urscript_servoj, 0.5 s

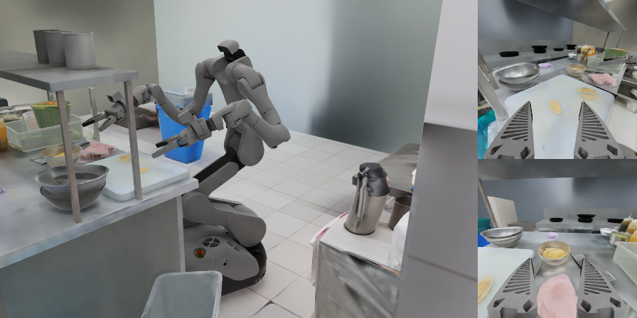R joints -56 -9 -7 -128 9 -68 13, 541 -71 144, 86 40 -31, 42 -91 0, 119. L joints 90 32 -45 -138 -29 63 -46, 364 345 123, 82 -38 -42, -42 -91 0, 119. Base. Camera 846 1946 683, -45 -83 -34, -88 48 0
servoj([-0.9752, -0.1526, -0.1222, -2.2389, 0.1646, -1.1910, 0.2311]) # right
rq_move(2) # right
servoj([1.5627, 0.5552, -0.7893, -2.4016, -0.4976, 1.0945, -0.7942]) # left
rq_move(2) # left
set_base([0.000, 0.000, 0.0000])

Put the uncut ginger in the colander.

servoj([-0.8322, -0.2572, -0.2248, -2.1336, 0.1722, -1.2231, 0.3247]) # right
rq_move(106) # right
servoj([1.5561, 0.3814, -0.6395, -2.4756, -0.4287, 1.0865, -0.5615]) # left
rq_move(114) # left
